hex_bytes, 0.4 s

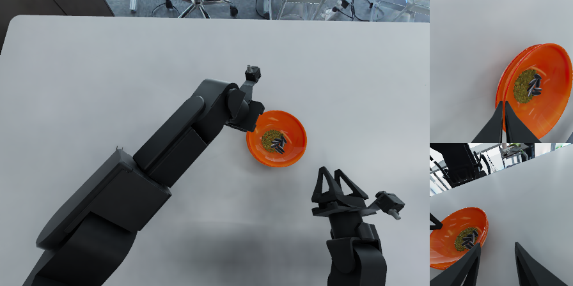R 261 454 26, 2 34 94, 95 29 -12, 40. L 93 493 156, 52 86 -5, 76 -48 -44, 3. Camera 552, 0 98 21, 100 0 0

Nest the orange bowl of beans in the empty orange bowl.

8008008008008008009A08148017BE80680A7FAC73
